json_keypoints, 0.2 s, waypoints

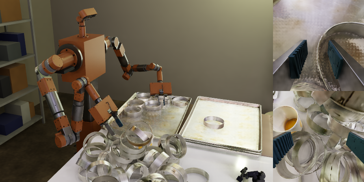R 394 -393 165, 58 1 -82, 0 -100 -1, 88. L 435 320 30, 27 -65 -71, -92 -38 0, 31. Camera 948 -1611 853, -32 88 -34, 94 34 0
{"right": {"points": [324.5, -394.0, 263.2, 393.6, -339.2, 165.5, 393.5, -447.2, 164.6]}, "left": {"points": [401.9, 397.8, 115.0, 410.8, 309.7, 30.0, 458.2, 329.5, 30.1]}}

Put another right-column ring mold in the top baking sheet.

{"right": {"points": [324.8, -394.3, 263.4, 393.6, -339.2, 165.7, 393.8, -447.2, 164.7]}, "left": {"points": [401.8, 397.8, 106.4, 410.1, 309.5, 21.4, 458.3, 329.4, 21.5]}}
